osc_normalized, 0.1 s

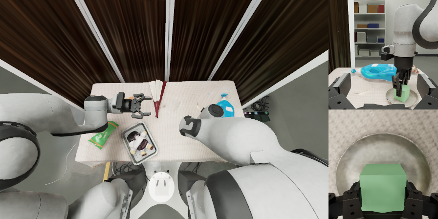R 387 -248 42, 0 -1 -100, -56 -83 1, 44. L 459 61 238, 2 -100 0, -100 -2 0, 85. Camera 182 -19 861, 38 0 -92, 2 -100 1

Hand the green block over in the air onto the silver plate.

[0.000, 0.000, 0.000, 0.000, 0.000, 0.000, 0.74, 0.008, 0.016, -0.007, 0.011, 0.000, 0.003, -1.00]
